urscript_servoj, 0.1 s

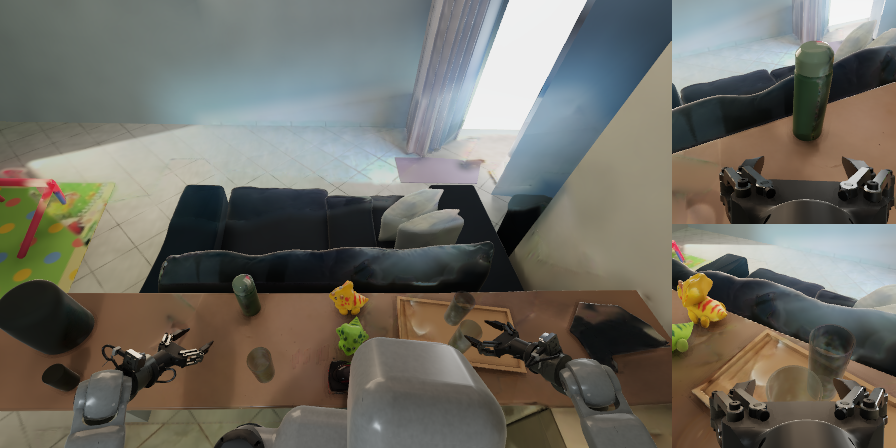R joints 22 -30 -54 122 69 -31 -39, 382 -361 180, 62 46 -64, 60 -80 1, 89. L joints 135 -49 -112 -122 -51 35 48, 290 466 163, 75 -27 -60, -34 -94 0, 89. Camera -48 57 1104, 66 3 -75, 8 -100 3
servoj([0.3799, -0.5297, -0.9388, 2.1368, 1.2021, -0.5416, -0.6838]) # right
rq_move(1) # right
servoj([2.3570, -0.8611, -1.9598, -2.1277, -0.8961, 0.6087, 0.8362]) # left
rq_move(0) # left

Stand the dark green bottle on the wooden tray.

servoj([0.3785, -0.5307, -0.9401, 2.1384, 1.2039, -0.5423, -0.6840]) # right
rq_move(0) # right
servoj([2.3560, -0.8536, -1.9520, -2.1265, -0.8997, 0.6071, 0.8248]) # left
